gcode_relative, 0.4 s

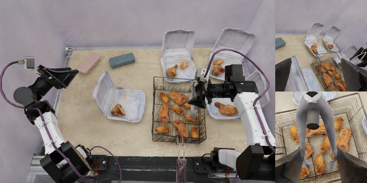R 252 -183 229, 25 84 -48, 96 -29 -2, 58. L 292 317 376, 80 -58 13, -54 -62 57, 87. Camera -157 3 986, 50 6 -87, 3 -100 -5

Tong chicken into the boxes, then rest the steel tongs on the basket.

T1 G91 G1 X-0.3 Y-2.3 Z-8.0 A0.3 B0.0 C0.2 S55.1
T2 G91 G1 X0.7 Y0.9 Z-0.5 A-0.1 B0.1 C0.3 S88.0
